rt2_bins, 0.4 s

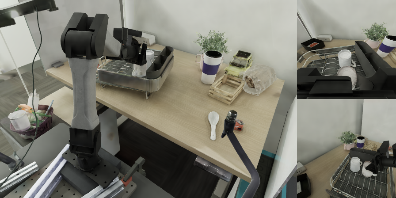R 512 174 337, 93 4 -36, 4 -100 -1, 62. Camera -204 -362 784, 66 44 -61, 56 -83 1

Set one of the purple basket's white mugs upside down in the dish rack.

0 129 127 128 127 128 127 182
